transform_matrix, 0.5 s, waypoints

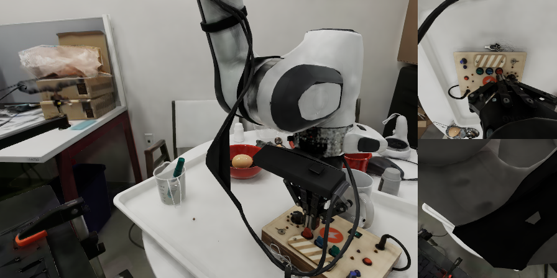R 542 -179 54, -1 0 -100, 9 100 0, 0. Camera 166 -343 403, 59 71 -39, 75 -66 -7
matrix: -0.996 0.093 -0.005 0.542 0.093 0.996 -0.003 -0.179 0.005 -0.004 -1.000 0.054; gripper: 0.000

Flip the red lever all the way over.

matrix: -0.996 0.086 -0.007 0.537 0.086 0.996 -0.004 -0.178 0.007 -0.005 -1.000 0.057
